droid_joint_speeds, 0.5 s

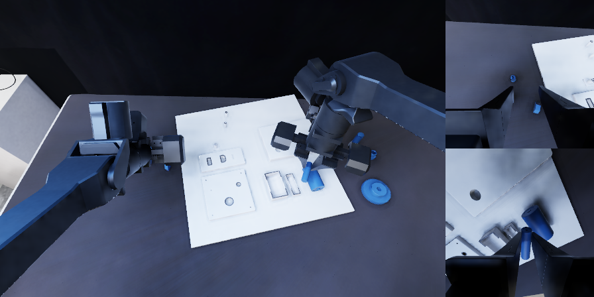R joints 21 122 104 -75 -3 42, 367 -96 69, -7 2 -100, -36 -93 1, 11. L joints 3 87 49 -9 -1 -1, 398 276 87, 67 5 -74, 8 -100 0, 35. Camera 118 70 538, 52 6 -85, 5 -100 -4

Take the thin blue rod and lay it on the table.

[0.18, -0.06, -0.12, 0.11, -0.04, 0.82, 0.95, 0.00, 0.00, 0.00, 0.00, 0.00, 0.00, 0.60]
